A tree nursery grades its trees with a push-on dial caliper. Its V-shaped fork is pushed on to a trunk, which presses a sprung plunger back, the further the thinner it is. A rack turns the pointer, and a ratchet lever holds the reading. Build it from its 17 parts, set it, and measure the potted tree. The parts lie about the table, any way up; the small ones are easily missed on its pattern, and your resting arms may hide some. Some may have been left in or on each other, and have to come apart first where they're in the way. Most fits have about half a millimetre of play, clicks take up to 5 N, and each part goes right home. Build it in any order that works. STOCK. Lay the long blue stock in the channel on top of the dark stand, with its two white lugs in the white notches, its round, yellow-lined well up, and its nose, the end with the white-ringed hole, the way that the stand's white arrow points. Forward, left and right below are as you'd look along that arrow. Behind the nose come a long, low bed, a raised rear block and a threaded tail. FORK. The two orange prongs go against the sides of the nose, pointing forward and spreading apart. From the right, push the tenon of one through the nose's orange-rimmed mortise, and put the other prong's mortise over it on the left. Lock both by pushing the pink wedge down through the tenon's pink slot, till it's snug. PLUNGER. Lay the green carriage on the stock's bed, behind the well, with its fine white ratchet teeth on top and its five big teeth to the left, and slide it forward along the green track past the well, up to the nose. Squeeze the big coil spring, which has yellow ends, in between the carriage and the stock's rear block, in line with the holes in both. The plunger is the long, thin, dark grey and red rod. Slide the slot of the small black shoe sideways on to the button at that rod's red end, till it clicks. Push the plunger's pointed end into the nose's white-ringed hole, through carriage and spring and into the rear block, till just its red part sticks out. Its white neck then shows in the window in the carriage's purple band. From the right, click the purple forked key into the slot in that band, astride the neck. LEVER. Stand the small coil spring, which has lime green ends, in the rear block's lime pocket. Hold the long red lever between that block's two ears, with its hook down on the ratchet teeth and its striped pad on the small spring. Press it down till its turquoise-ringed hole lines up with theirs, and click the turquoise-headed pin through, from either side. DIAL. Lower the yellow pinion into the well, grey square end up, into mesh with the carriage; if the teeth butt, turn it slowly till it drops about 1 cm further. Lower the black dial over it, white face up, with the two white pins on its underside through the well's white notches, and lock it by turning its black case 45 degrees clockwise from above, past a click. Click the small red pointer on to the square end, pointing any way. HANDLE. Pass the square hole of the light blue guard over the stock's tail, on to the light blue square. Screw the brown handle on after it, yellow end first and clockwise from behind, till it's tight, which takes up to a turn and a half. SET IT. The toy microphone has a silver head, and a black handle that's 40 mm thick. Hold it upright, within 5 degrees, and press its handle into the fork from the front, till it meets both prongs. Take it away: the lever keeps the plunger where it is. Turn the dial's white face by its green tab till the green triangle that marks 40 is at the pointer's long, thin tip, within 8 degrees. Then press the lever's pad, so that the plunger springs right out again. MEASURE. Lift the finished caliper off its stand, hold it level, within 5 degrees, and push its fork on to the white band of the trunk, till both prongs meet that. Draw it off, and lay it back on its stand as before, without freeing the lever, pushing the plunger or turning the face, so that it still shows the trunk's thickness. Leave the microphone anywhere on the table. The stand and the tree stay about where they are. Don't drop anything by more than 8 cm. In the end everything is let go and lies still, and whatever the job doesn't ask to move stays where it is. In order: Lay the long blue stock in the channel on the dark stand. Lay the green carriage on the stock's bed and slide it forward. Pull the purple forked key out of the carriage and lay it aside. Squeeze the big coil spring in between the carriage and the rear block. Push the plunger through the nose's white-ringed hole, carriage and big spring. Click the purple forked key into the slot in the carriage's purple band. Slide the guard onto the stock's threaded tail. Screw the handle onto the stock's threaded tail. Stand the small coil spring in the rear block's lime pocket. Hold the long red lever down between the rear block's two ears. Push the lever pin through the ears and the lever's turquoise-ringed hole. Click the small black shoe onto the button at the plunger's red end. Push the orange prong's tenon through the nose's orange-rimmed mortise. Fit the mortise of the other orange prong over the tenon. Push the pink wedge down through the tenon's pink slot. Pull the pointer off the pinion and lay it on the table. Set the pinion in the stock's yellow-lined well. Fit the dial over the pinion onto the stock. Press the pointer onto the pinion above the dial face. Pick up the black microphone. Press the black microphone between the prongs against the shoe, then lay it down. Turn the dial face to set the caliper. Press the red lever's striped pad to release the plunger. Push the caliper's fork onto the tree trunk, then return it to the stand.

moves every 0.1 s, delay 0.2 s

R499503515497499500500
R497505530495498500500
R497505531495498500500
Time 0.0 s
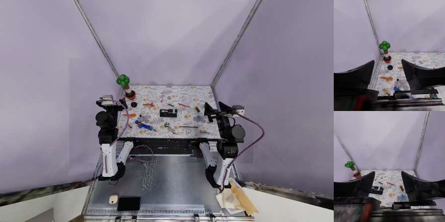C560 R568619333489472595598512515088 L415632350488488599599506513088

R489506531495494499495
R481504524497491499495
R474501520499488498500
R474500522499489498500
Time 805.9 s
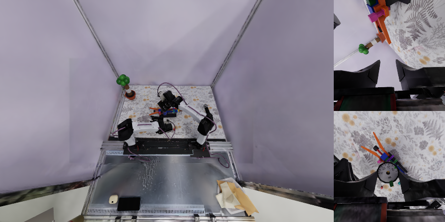C560 R492698372451576542566501575069 L465708348468550581488582444050

L512485503508502505500
L511484503508502505500
L512485503507503505500
L511486503507503504500
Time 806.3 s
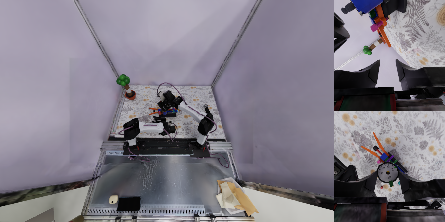C560 R492698372451576542566501575069 L471710347468547582482582446050

L510486504507502504500
L510485504507502504500
L511486503507502504500
L510485503507503504500
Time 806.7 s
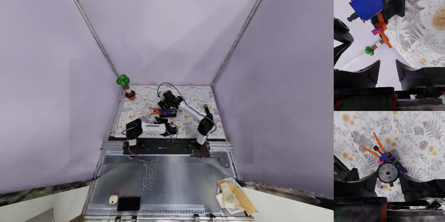C560 R492698372451576542566501575069 L474711346468545583478582447050

L507484504506502503500
L504484505506502503500
L502483505506501502500
L502484505506501502500
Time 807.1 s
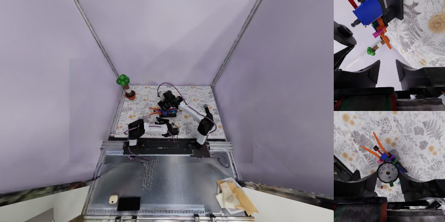C560 R492698372451576542566501575069 L476711346469544584476582448050

L502484505506501502500
L502484505506501502500
L501486504506501502500
L500491503504501502500
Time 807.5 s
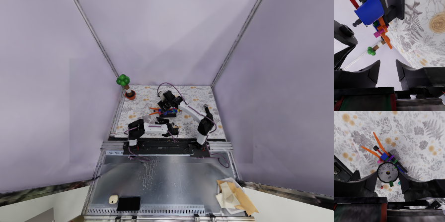C560 R492698372451576542566501575069 L476710346469543585475582449050

L499495502
hold
hold
hold
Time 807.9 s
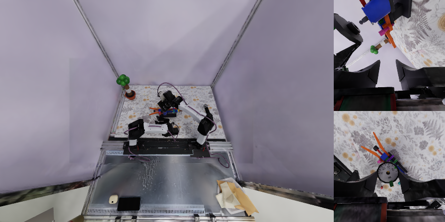C560 R492698372451576542566501575069 L477707347469539587473584453050

hold
R500501500
R499502500
R499503500501500500490
R499505500
R499506500
R500506501
R499504502502500500490
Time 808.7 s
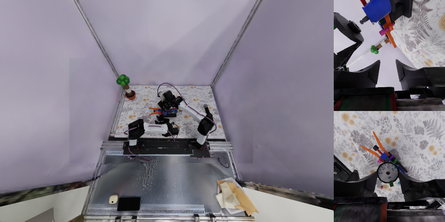C560 R493699372451577541566501575069 L477707347469538587473584453050

R499504502
R499502502
R499501502
R499499503
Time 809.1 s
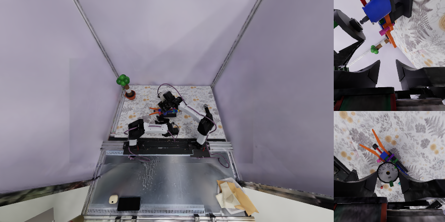C560 R493701372452578541566501575069 L477707347469538587473584453050

R498498503
R498498503
R499498502
R499498501
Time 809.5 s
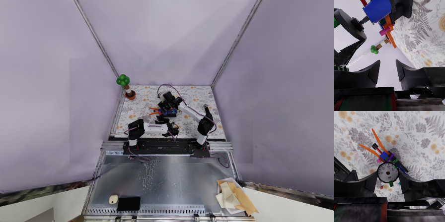C560 R493701372452577541566501575069 L477707347469539587473584453050

R500497501
R499497500
R500498499
hold
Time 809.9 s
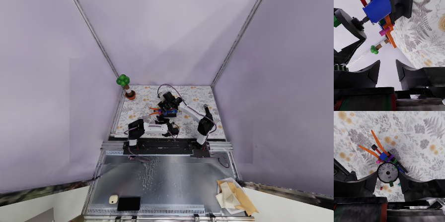C560 R493701372452577542566500575069 L477707347469539587473584453050

hold
hold
hold
hold
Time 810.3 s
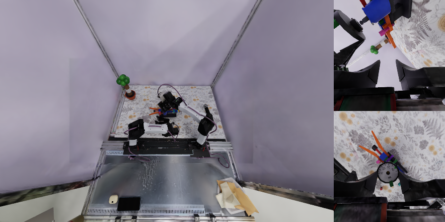C560 R493700372451576543566500575069 L477707347469539587473584453050

R499502500
hold
R499502499
R499503500
R499504500
R500505500
R500506500
R500506500
R499503501
hold
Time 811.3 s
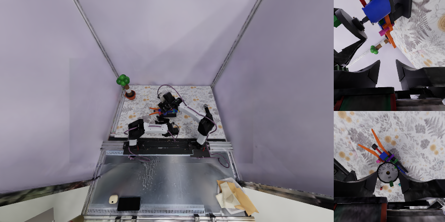C560 R493702372452577542566500575069 L477707347469539587473584453050

R499498502
R499499501
hold
hold
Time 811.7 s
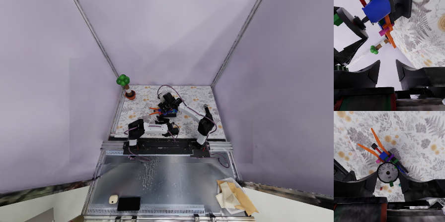C560 R493703372452577542566500575069 L477707347469539587473584453050

hold
hold
R500500501
R499501501
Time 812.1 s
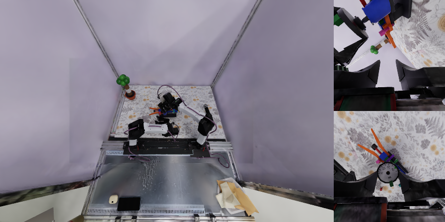C560 R493703372452576542566500575069 L477707347469539587473584453050

R499502501
R499504501
R500506501
R500507500
R500507500
R499506501
R500506501
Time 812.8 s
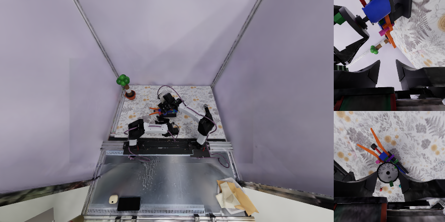C560 R493704372452577542566500575069 L477707347469539587473584453050

R500506500
R500505500
hold
R499499501
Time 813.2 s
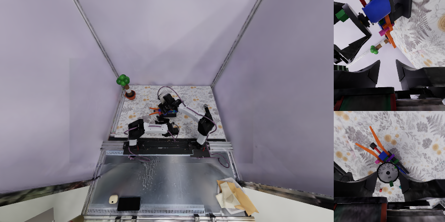C560 R493707372452577542566500575069 L477707347469539587473584453050

hold
hold
hold
hold
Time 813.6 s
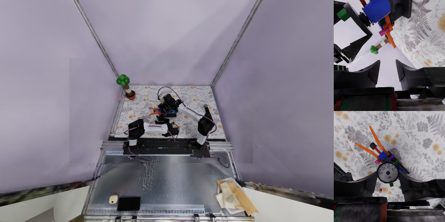C560 R493707372452577542566500575069 L477707347469539587473584453050

hold
R500501500
R500502500
R499503501
R499503501
R499503501
R500504500
R500505500
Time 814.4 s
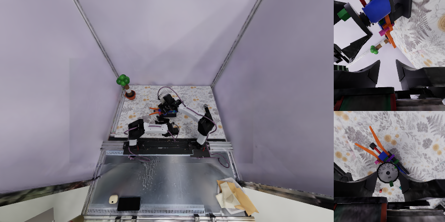C560 R493707372451576543566500575069 L477707347469539587473584453050

R500505500
R500504500
R500504500
R500503500
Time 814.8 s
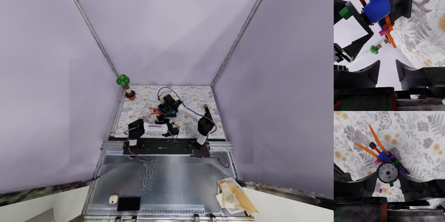C560 R493708372452576543566500575069 L477707347469539587473584453050

hold
hold
hold
R499501500
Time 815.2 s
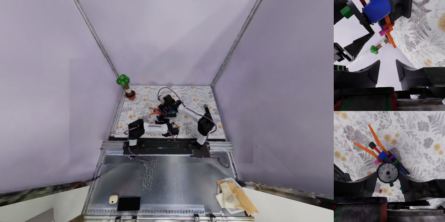C560 R493709372451576543566500575069 L477707347469539587473584453050

R499502501
R499503501
R499504501
R499505501
R499506500
R500507500
R500508500
R500506500
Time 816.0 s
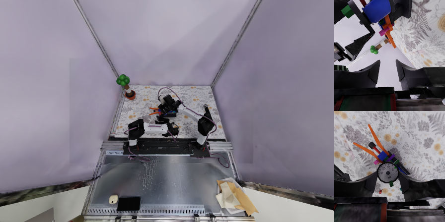C560 R493709372451576543566500575069 L477707347469539587473584453050

R500504500
R500503500
R500503500
R500503500
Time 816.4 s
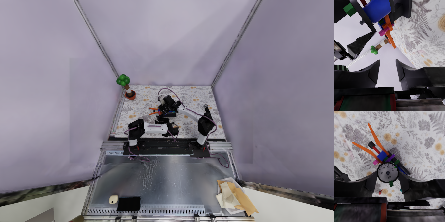C560 R493711372451576543566500575069 L477707347469539587473584453050

R500503500
R500503500
R500503500
R500503500
R500503500
R500503500
R500502500
R500502500
R502504500498504499490
R503505500498507498490
R504506500497510497490
R505507499497511497490
R505508499496512497490
R506508498496512496490
R506508498496512496490
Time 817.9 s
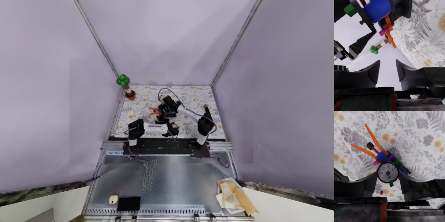C560 R493711372454576546570500571069 L477707347469539587473584453050

R506508499496512496490
R506508498496512496490
R506508499496513496490
R506509498496513496490
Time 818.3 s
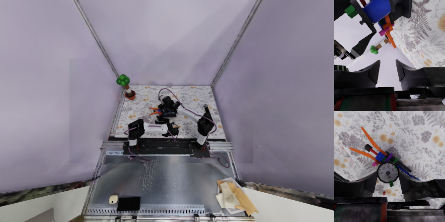C560 R493711372458576550577500564069 L477707347469539587473584453050

R506508498496513496490
R506508498496513496490
R506508498495513496490
R506509498495512496490
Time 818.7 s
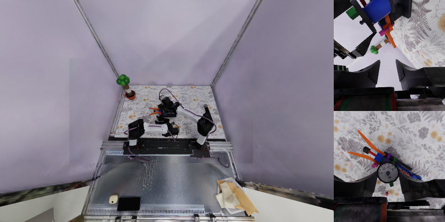C560 R493711372463576554582500557069 L477707347469539587473584453050

R506509498495512496490
R506509498496513496490
R507508498496513496490
R507508498496513496490
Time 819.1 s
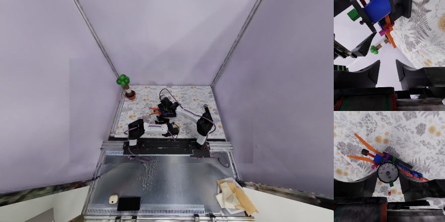C560 R493711373468576557587501549069 L477707347469539587473584453050

R507508498495513496490
R507508497495513495490
R507508497496513496490
R507508498496513496490
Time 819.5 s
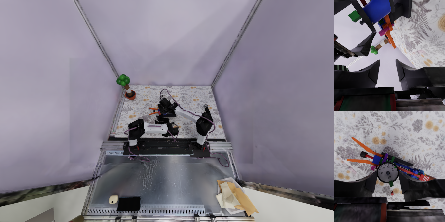C560 R493711373473576559592501540069 L477707347469539587473584453050

R507508498496513496490
R505508498496513496490
R504507498496512496490
R504507498497510496490
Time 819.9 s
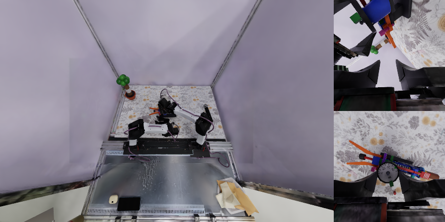C560 R494711373479576561595501532069 L477707347469539587473584453050

R504507498497507496490
R504507498497505497490
R503507498497503497490
R503507498497502496490
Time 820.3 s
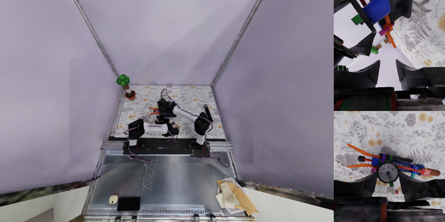C560 R494711373483576562597501525069 L477707347469539587473584453050

R503507498497502496490
R503507497497501497490
R504507497498501498490
R503507497
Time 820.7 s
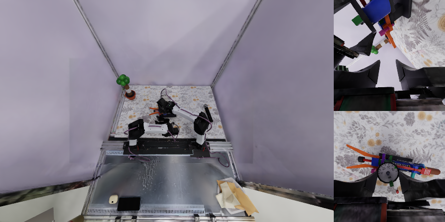C560 R494711373486577562597500523069 L477707347469539587473584453050

R503507497
R503507497
R503506497
R503506497
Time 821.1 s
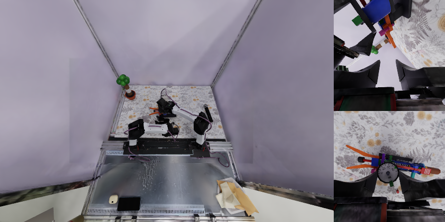C560 R494711373486577562598500522069 L477707347469539587473584453050

R505507497498503498490
R506507497499506497490
R506507497499509497490
R506507497498510497490
R506507497498510497490
R506507497497510497490
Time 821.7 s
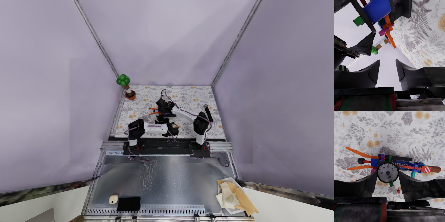C560 R494711373489576564599500517069 L477707347469539587473584453050

R506507496497510497490
R506507496497510497490
R504507497497509498490
R503506498497509498490
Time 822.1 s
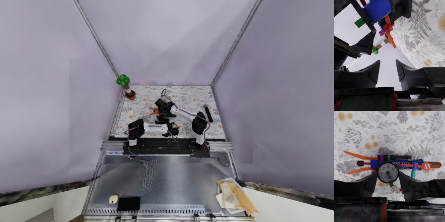C560 R494711373495576565600500508069 L477707347469539587473584453050

R502506497497507498490
R503506497498506498490
R503506497498505499490
R503506498498504499490
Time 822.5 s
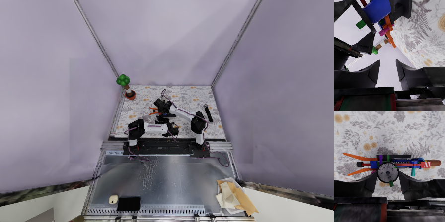C560 R494711373499577564600499503069 L477707347469539587473584453050

R503507498498504499490
R503506498498504499490
R503506498498504499490
R503506498498504499490
R503506498498504499490
R503506498498504499490
R503506498498504499490
R502506498499504500490
R502506498499504500490
R502503500499502500490
R502501501500500499490
R503501500499500499514
R504501499499501499512
R505496496499501498511
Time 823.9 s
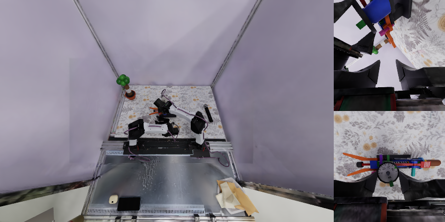C560 R494711373500577564600498503069 L477707347469539587473584453050

R503485495500500499500
R499468496503499502500
R499460497504498503500
R496452499505498504500
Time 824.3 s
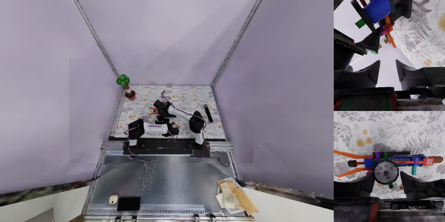C560 R496715370505580560600493501080 L477707347469539587473584453050

R494446502507498506500
R494450504507498507500
R495460505507499506500
R497467505507499506500
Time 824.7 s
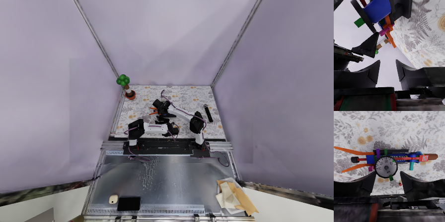C560 R495710368505581559600492502081 L477707347469539587473584453050

R495467506507499507500
R493467508508499507500
R493467508508499507500
R494469508508499507500
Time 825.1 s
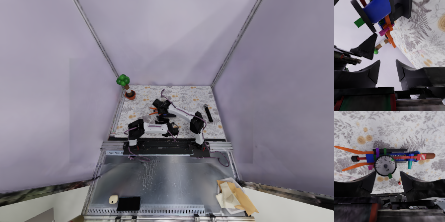C560 R496709367506581558600491502081 L477707347469539587473584453050

R497475506506499505500
R498481504505499504500
R498488504504499503500
R498497503
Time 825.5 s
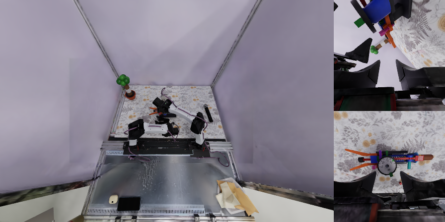C560 R495703368502579562600496501080 L477707347469539587473584453050

R499502502
R499505501
R500505500
R501506499
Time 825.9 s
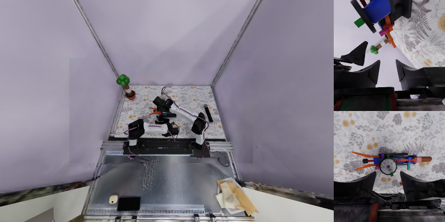C560 R494700369499576564600499502080 L477707347469539587473584453050

R501506499
R501506499
R502505499
R502505499
R501504499
R500503499
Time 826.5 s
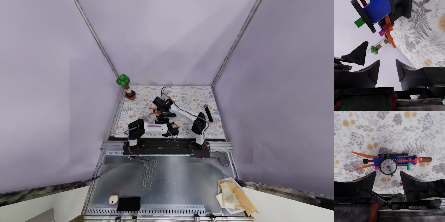C560 R494700370500576564600499502080 L477707347469539587473584453050

hold
hold
R512504496499498501493 L491503503498499492500
R524507492499496502493 L481507506495498484500
R536508486498495502487 L473506507494497480500
